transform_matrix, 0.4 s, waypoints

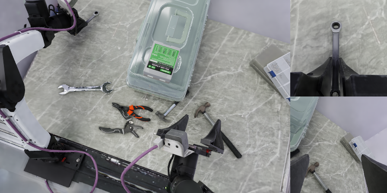R 254 -119 245, 100 5 -1, 5 -76 64, 89. L 526 408 58, 82 -35 -46, -35 -93 8, 12. Camera 160 16 763, 20 6 -98, 33 -95 1
right matrix: -0.030 0.045 0.999 0.254 0.642 -0.765 0.054 -0.119 0.766 0.643 -0.006 0.245; gripper: 0.089
left matrix: 0.458 -0.351 0.817 0.526 -0.097 -0.933 -0.347 0.408 0.884 0.080 -0.461 0.058; gripper: 0.012

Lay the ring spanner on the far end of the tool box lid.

right matrix: -0.030 0.045 0.999 0.254 0.642 -0.765 0.053 -0.119 0.766 0.642 -0.006 0.246
left matrix: 0.374 -0.391 0.841 0.543 -0.118 -0.920 -0.375 0.370 0.920 0.041 -0.390 0.114; gripper: 0.000
